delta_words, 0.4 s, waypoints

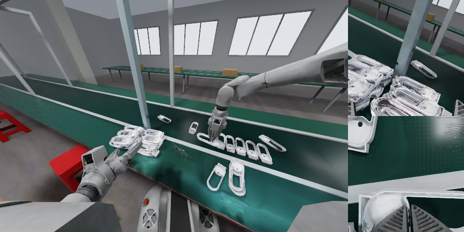R 260 500 473, -1 100 0, -87 0 50, 4. L -229 404 332, 2 35 94, 95 -30 10, 119. Base. Camera 611, 0 55 84, 100 0 0

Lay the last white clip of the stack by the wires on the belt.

R right 12 down 5 away 29 cw 16 close 4 L right 0 close 1 B500500500
